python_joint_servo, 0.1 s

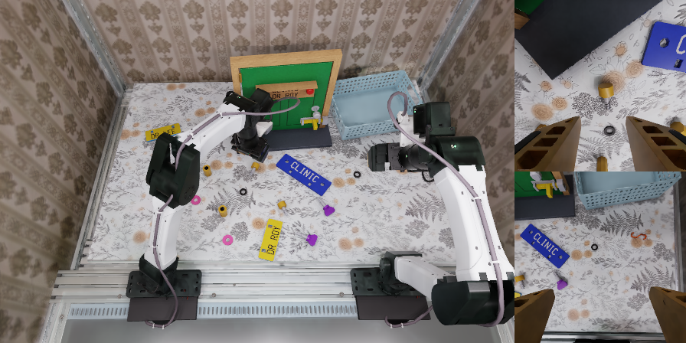R joints 1 62 70 -68 -1 -1, 250 -299 245, 49 1 -87, 3 -100 0, 93. L joints -34 123 104 -65 0 -5, 369 65 88, 9 -6 -99, -48 -88 1, 45. Camera -181 22 950, 49 3 -87, 0 -100 -3
right.servo_j([0.022, 1.080, 1.226, -1.194, -0.010, -0.011])
right.gripper.move(0.093)
left.servo_j([-0.596, 2.142, 1.823, -1.140, -0.003, -0.080])
left.gripper.move(0.045)

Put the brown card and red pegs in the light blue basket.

right.servo_j([0.022, 1.080, 1.225, -1.193, -0.010, -0.011])
left.servo_j([-0.606, 2.206, 1.847, -1.126, -0.005, -0.081])
left.gripper.move(0.044)
